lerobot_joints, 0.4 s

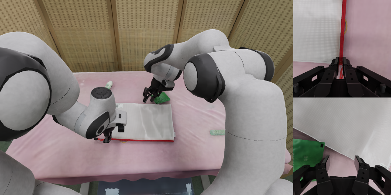R joints 9 40 5 -100 28 127 96, 582 -30 31, -24 38 -89, -48 75 45, 50. L joints -13 1 0 -165 15 165 16, 331 170 40, 0 7 -100, -100 -4 0, 8. Camera -56 7 795, 65 -2 -76, -1 -100 3
{"right_j1.pos": 8.9, "right_j2.pos": 40.1, "right_j3.pos": 4.8, "right_j4.pos": -100.4, "right_j5.pos": 27.9, "right_j6.pos": 127.2, "right_j7.pos": 95.8, "right_grip.pos": 59, "left_j1.pos": -12.8, "left_j2.pos": 0.9, "left_j3.pos": -0.1, "left_j4.pos": -165.3, "left_j5.pos": 14.8, "left_j6.pos": 164.7, "left_j7.pos": 15.7, "left_grip.pos": 9}

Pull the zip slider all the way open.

{"right_j1.pos": 7.6, "right_j2.pos": 41.6, "right_j3.pos": 5.3, "right_j4.pos": -99.2, "right_j5.pos": 29.4, "right_j6.pos": 126.8, "right_j7.pos": 94.7, "right_grip.pos": 59, "left_j1.pos": -12.8, "left_j2.pos": 0.9, "left_j3.pos": -0.1, "left_j4.pos": -165.3, "left_j5.pos": 14.7, "left_j6.pos": 164.7, "left_j7.pos": 15.7, "left_grip.pos": 1}
